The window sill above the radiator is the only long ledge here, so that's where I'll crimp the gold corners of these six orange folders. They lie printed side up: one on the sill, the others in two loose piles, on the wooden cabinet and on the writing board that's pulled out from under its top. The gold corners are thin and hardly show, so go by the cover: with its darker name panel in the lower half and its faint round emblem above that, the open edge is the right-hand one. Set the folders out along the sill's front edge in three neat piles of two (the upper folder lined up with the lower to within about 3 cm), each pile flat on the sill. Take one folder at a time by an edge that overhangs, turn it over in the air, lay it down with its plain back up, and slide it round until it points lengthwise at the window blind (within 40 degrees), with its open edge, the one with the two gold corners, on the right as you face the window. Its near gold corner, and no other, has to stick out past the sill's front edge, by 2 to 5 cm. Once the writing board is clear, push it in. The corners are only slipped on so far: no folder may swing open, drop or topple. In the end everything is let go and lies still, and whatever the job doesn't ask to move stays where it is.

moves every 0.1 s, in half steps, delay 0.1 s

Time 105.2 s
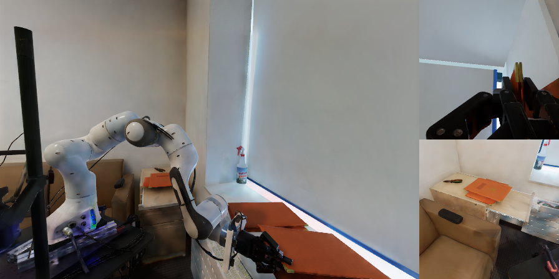C506 R562609370580505440491599495017e436517428

R499504499
hold
hold
hold
R499502499500500503529
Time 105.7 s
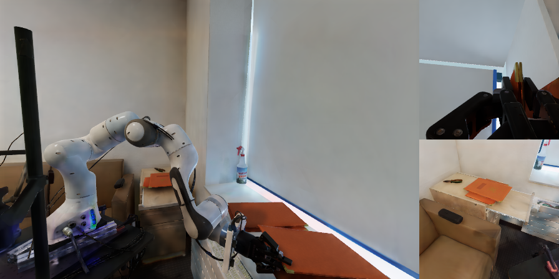C506 R562610369580505440491599495017e436517428

R499502499500500503529
R497502500500500500529
R500500500500500500520
R500498500500500500511
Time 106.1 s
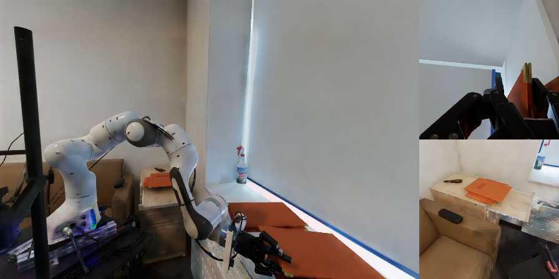C506 R562610369580505440490599496039e436517428

hold
hold
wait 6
R501504501494500514500
R504510501490500527500
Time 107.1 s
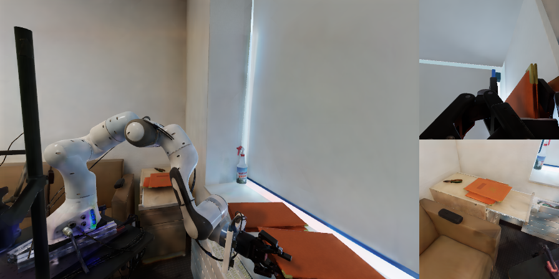C506 R562610369580506440489599495046e436517428

R504514501487500538500
R507512501486500542500
R507512501485500544500
R506512503485500544500
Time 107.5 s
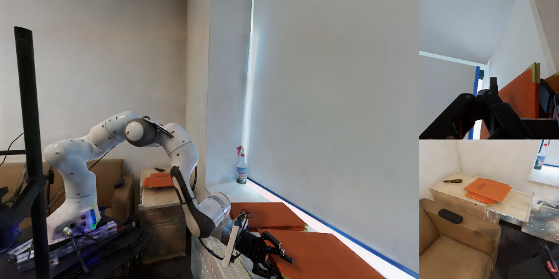C506 R563613370578516440472595488046e436517427

R506514503483500545500
R506516503485500547500
R489512497490500533500
R475508492493500518500
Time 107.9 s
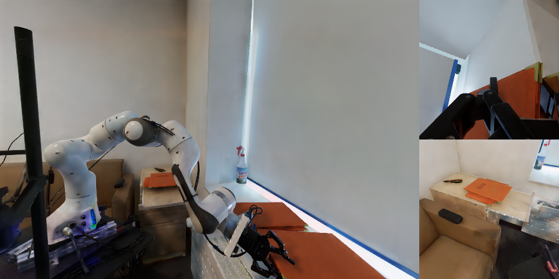C506 R563615370573528438451585481046e436516427

R465506487497500508500
R466504489
R463500492
R465494496
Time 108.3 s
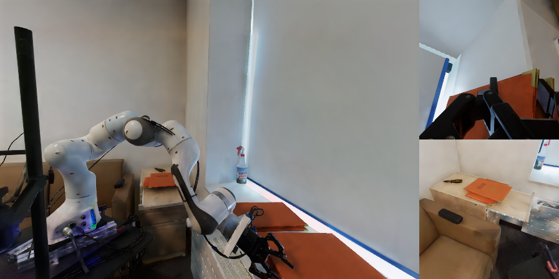C506 R561617368571531437447582479046e436516427

R463492497
R463492497
R463490497
R465490496
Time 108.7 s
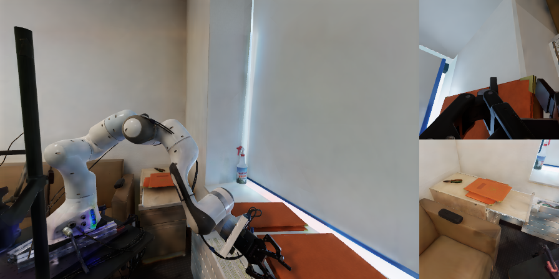C506 R558617367571532437445581479046e435514427

R466490497
R472494500
R477494503
R480494506
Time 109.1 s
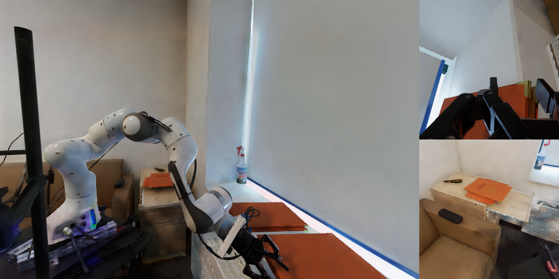C506 R556616366571532437445581479046e435512426

R483494506
R483494506
R486496506
R490496504
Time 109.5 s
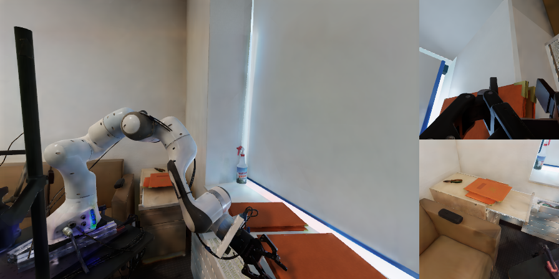C506 R555616366571532437446581480046e434511427

R494496503
hold
hold
hold
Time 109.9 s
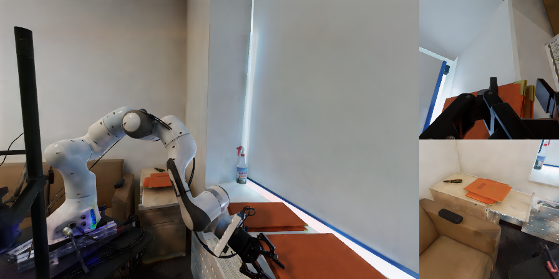C506 R554616367571531437446582480046e434510428

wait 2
R503502500
R503502500
R503502500
R503502500
R503502500
R503502500
R503502500
R503502500
R503502500
hold
R503502500
R503502500
R482512518506510503488
R460520540511522506488
R451524547513526507491
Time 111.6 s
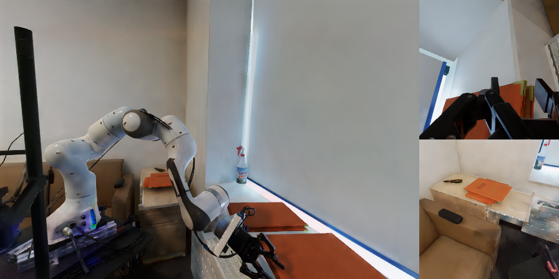C506 R553616367570532436446582482038e434510428

R435524560514532511500
R424518562513534513500
R425512552513532513500
R418508554513534516500
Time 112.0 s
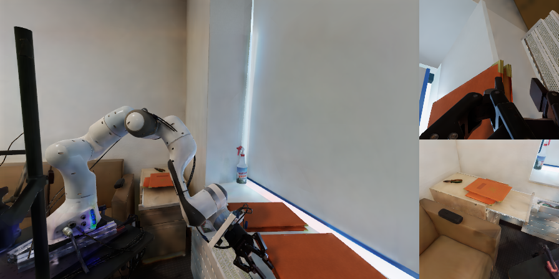C506 R547622376559539430442581497034e434509433

R412510554514536517500
R417506550513532516500
R415508554514532517500
R411508555516534518500
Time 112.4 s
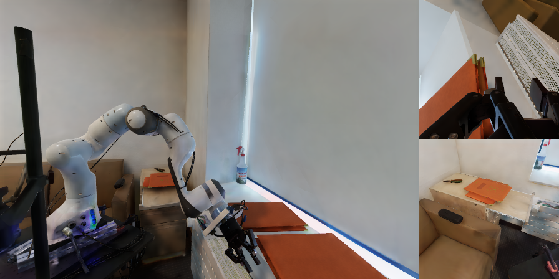C506 R538625384545548425438578512034e432505436

R417506550514532517500
R417504555514532517500
R414504558516534518500
R420504553514532517500
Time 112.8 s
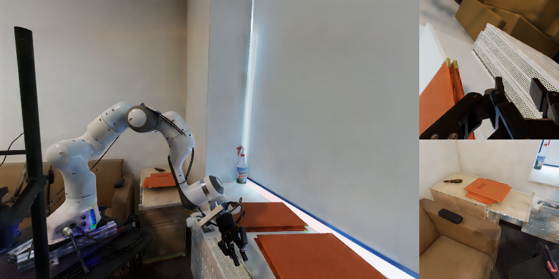C506 R529628392530556423437572528034e431503437

R418502557516532518500
R415504560518534518500
R424502551517530517500e487476513
R422502555518530518500e487478513
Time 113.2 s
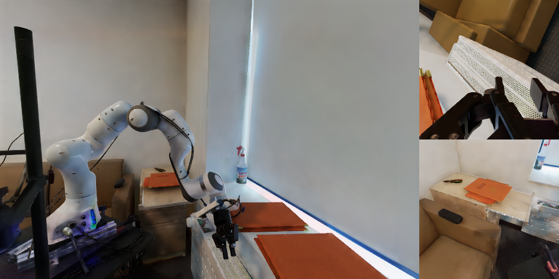C506 R519630401513563424439566544034e431501439

R420500558518532518500
R427498554516530518500
R425498561517530520500
R422500564518532521500
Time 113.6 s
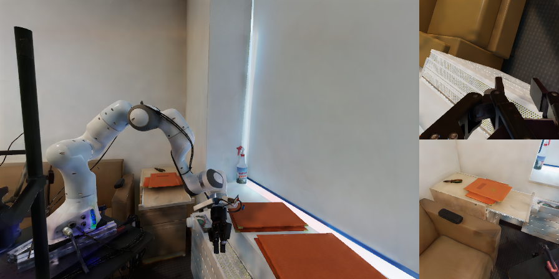C506 R510632409497570429443557559034e430500440

R432498557517528517500
R435498560518530518500
R434500564521534518500
R442498555520530517500
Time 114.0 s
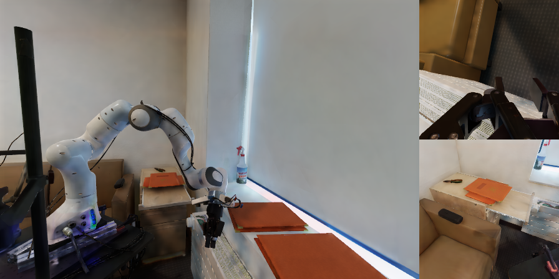C506 R500634419482574436449549571034e430500441

R444500560521532518500
R439502564523534520500
R449502557520530517500
R449504562521530518500
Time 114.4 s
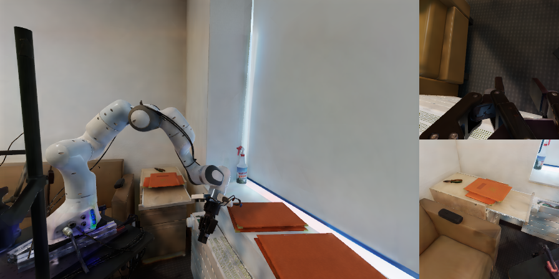C506 R491635427467578446459539582034e430500440

R445508569523534520500
R453508561521530518500
R452510565521532518500e508518494
R448512572523536520500e510520493
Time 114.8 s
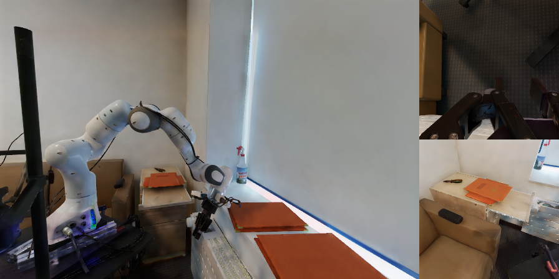C506 R484635436455579459469529590034e430500439

R458510562520530517500
R458508568520532520500
R455508576523536520500
R463506565520532517500
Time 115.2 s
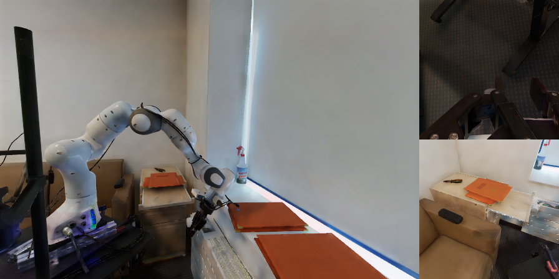C506 R477637445444578473481520596034e431502439

R462508569520534517500
R458508576521538521500
R466504565517532517500
R466506571518534518500
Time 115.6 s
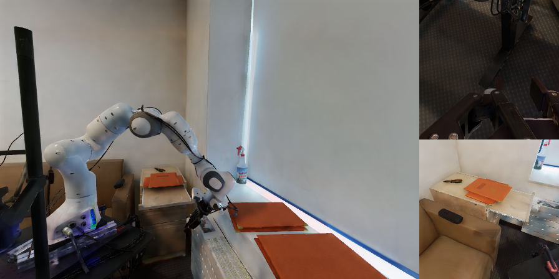C506 R470639455434574491496509600034e432505436

R463506579521540521500
R472502568518532518500
R470504572518536521500e511530483
R470504581520538523500
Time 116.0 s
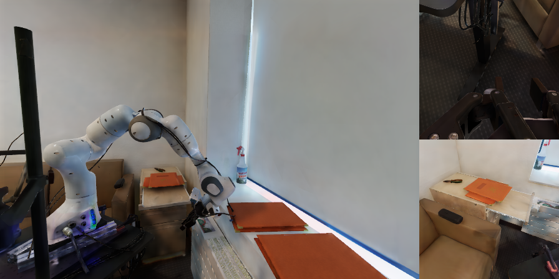C506 R465641463429570505509502600034e434508434

R478500568516532518500
R476502572517534520500
R473502581520538523500
R482500567518532518500
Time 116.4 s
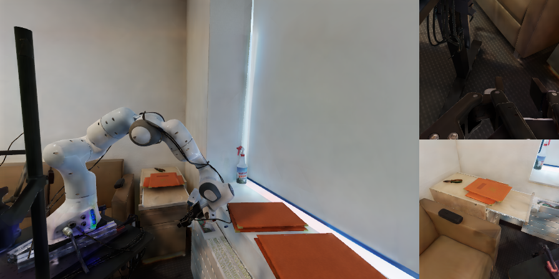C506 R460643473425563521524496597034e435511432

R479504569520534520500
R478504579520540523500
R485502567516534518500
R483506574517536520500
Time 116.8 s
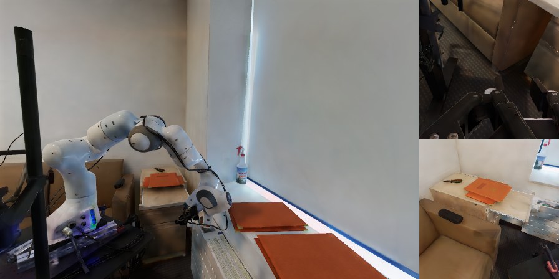C506 R456644482424553537539491592034e436516429

R482508583518540521500
R478510596521546524500
R473512600523548525500
R473514600523550525500
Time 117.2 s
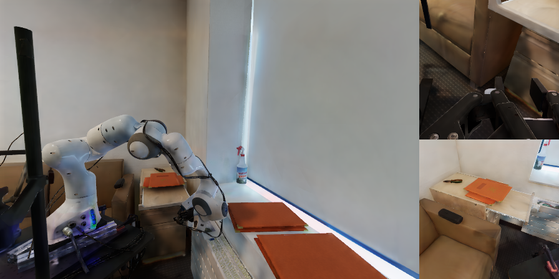C506 R452646494427541555555489583034e437522426

R476512600523550528500
R479510600523550528500e501556470
R482508600523550528500e501560473
R482510600521550527500
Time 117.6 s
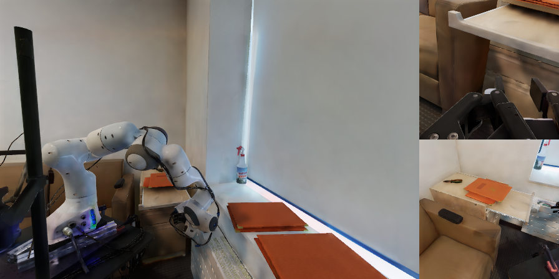C506 R448649509437525574574490567034e438531422

R482510598523550525500
R483506588521546524500
R487504578520542523500
R494502565516538518500
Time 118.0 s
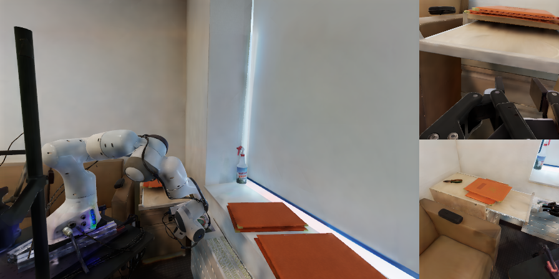C506 R443651523452510587587495549034e438540420

R499500555513534516500
R499498550509524511500e499524501
R499496544506516506500e503510514
R497496540501510501500
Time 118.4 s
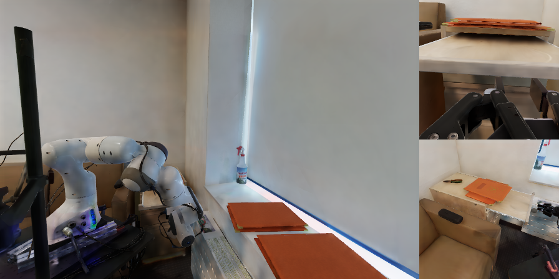C506 R441652532464499593593500536034e437547419

R496498535499506499500
R496498530
R496500527
R496502524e507488530
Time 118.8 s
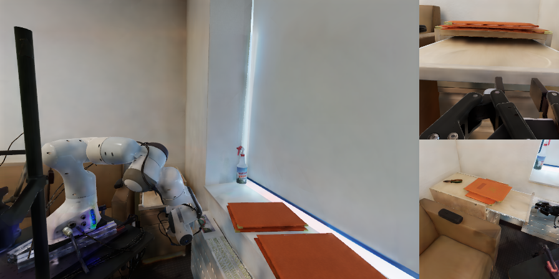C506 R440651536465499594594500535034e437548420

R494502523e507488533
R494504523
R493506516
R497508508
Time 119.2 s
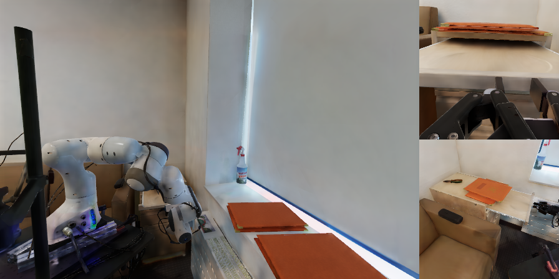C506 R439651539466498594594500534034e438548423

R501508501
R504506499
R504506499
R504506499
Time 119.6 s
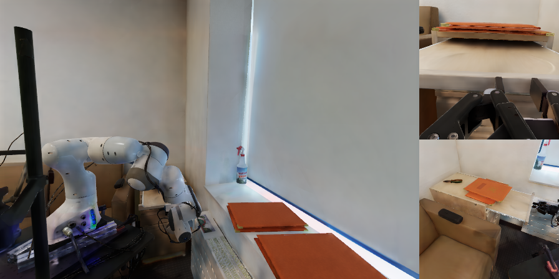C506 R439651540466498594594500534034e438548424

R501506499
hold
hold
hold
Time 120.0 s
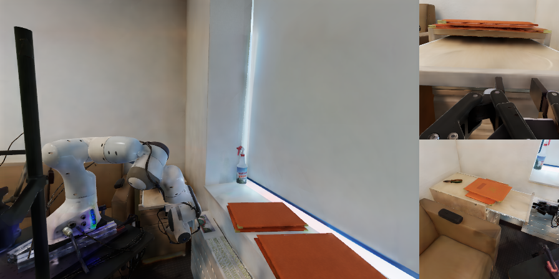C506 R439652540467500595595500533034e438548425

R499496499
R497498497
R497498497
R497500497
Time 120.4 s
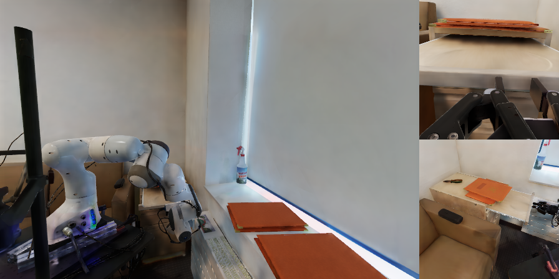C506 R440652540467501594594500533034e438547426

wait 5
R500498506
R499498510
R496498516
R494500520
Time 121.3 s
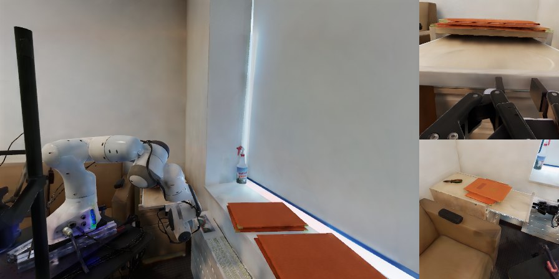C506 R439652540467501594594500533034e438546426

R493500527
R492500531e503502531
R489502542e504504541
R482504555
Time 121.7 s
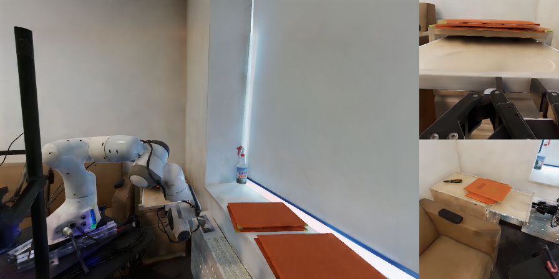C506 R439652542468501595595501532034e438546427

R470502578
R462502598
R454504617
R449504630e499526598
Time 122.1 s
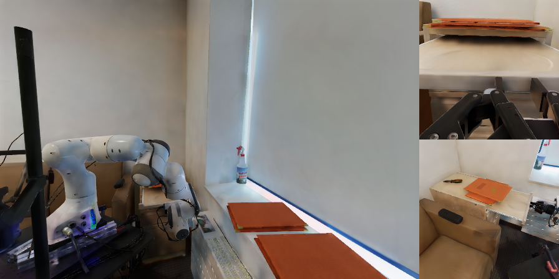C506 R437652547469502595595501531034e439546431

R452504625506496500500e496528595
R451504626506496500500
R452504625507496501500
R458504610507498501500
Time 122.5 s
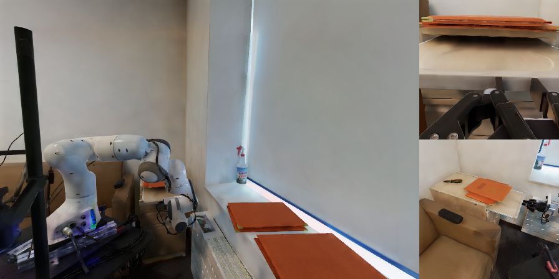C506 R432653561467503595595501533034e439547442

R459504609507500501500e483536579
R461506610507500501500e479536583
R466508602
R463508605
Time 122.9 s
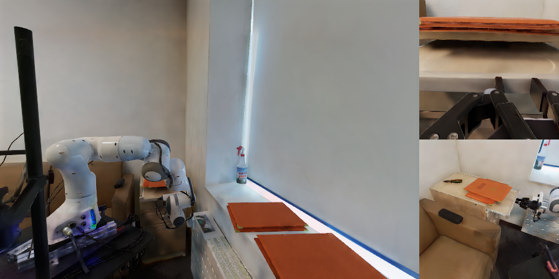C506 R427652574467502594594501533034e437549451

R463510608
R468510600e469534579
R468512603e463534585
R469514605
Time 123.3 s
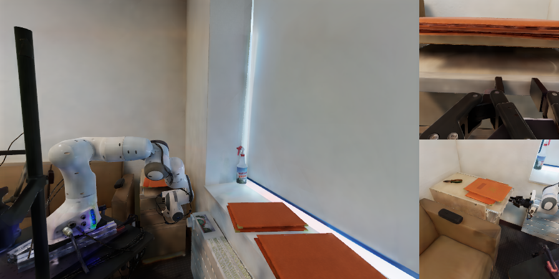C506 R422652586466502594594501534034e434551461

R472514596
R476514586
R483516574e461530565
R493520561e462526558
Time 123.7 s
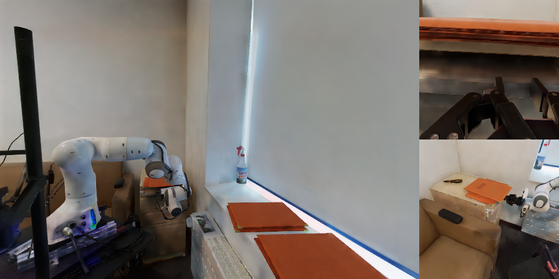C506 R416652599465501594594500535034e430553472

R499520544
R501516535
R503514528
R506514525
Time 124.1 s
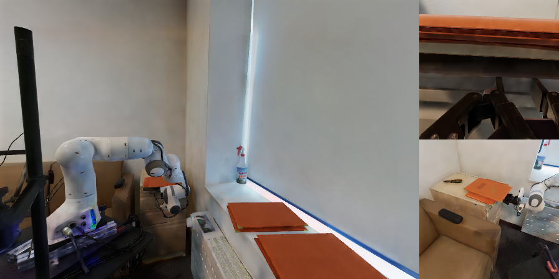C506 R414653606466502594594499534034e426553478

R504516521e475516531
R501516521e473514535
R497516523
R497512520
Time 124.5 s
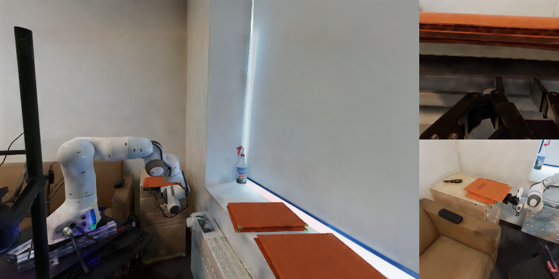C506 R414653608467501595595499533034e424554481

R500508517
R500506517
R499506516e479506527
R499506516e480506525
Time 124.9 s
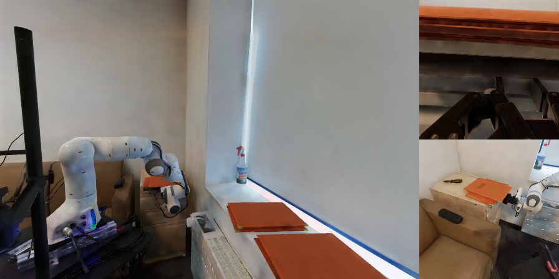C506 R414654609467501595595499533034e423554483

R496506516
R496504516
R494504514
R494504514
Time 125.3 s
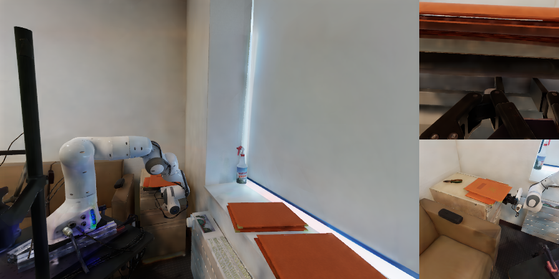C506 R414654609468500595595499532034e422554484

R494504514
R494504514
R493504487506498489521
R489506460510496473521
R486506435514496460518
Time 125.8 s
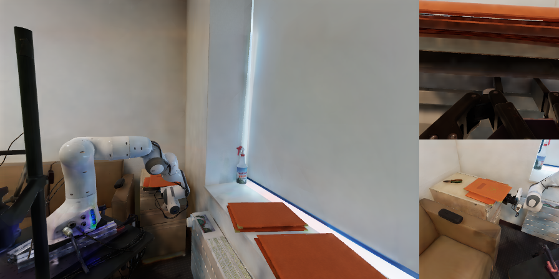C506 R414654609467501595594495533041e422554484

R483504415517498455509
R484496408518498453500
R483490407521500453500e525456472
R479486411521500453500e523454474
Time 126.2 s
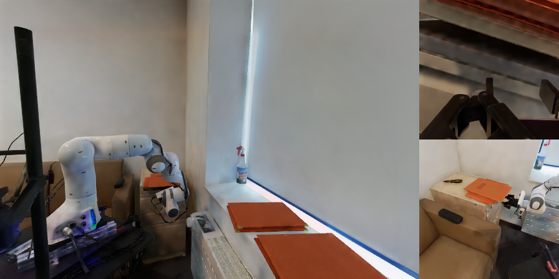C506 R412656599466502594590471533055e425550481

R474484415520498452500
R469480421520498452500
R469476424520498452500
R470470428521498453500
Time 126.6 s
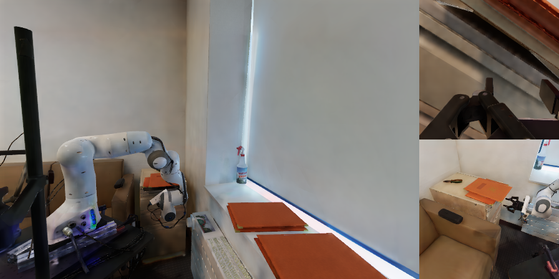C506 R409656588466502594579445529055e428545478

R469466432521498453500
R467460439523500452500
R465456448523500452500
R462450456523498452500
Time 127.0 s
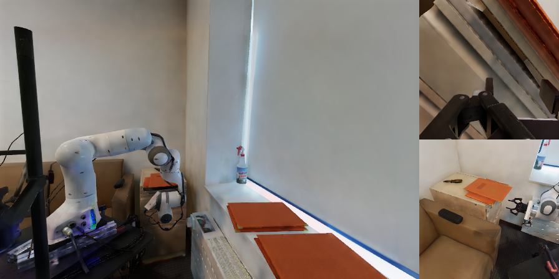C506 R406654579466502594561425523055e430540474

R460444463523498452500
R459440473523498452500
R458436477523498452500
R456434485523498452500
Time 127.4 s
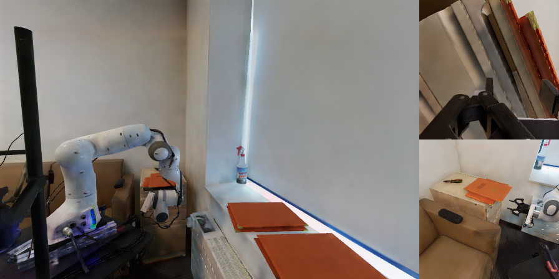C506 R400648574466501594539409516055e431533473

R453432490523498452500
R455438497521498456500
R459442502520498460500
R463452506517500466500
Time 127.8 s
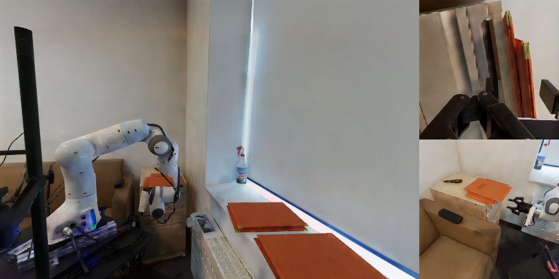C506 R394641573465501594516401507055e430526473

R466460509515500470500
R469472526510500482500
R473480538507498490500
R476488547504498496500
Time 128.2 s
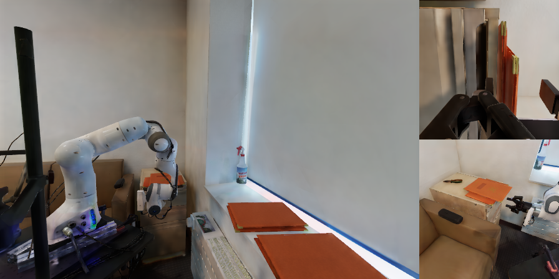C506 R390636574465501594502400501055e429523473

R480494540
R483500540
R487502538
R489504540
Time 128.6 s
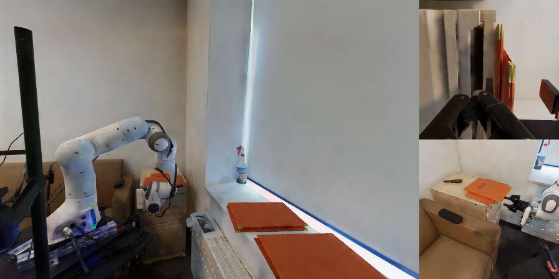C506 R388635578465500594501400501055e428523475

R490504538
R489504537
R489506537
R489506537
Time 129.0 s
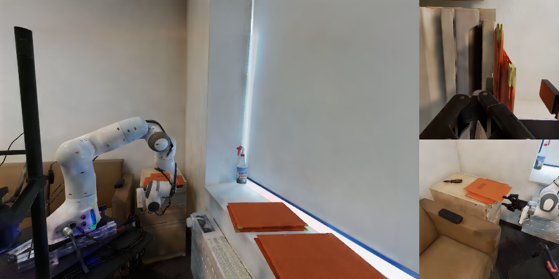C506 R387635581465501594500400501055e427523477

R490508533
R492508528
R494510523
R494510520
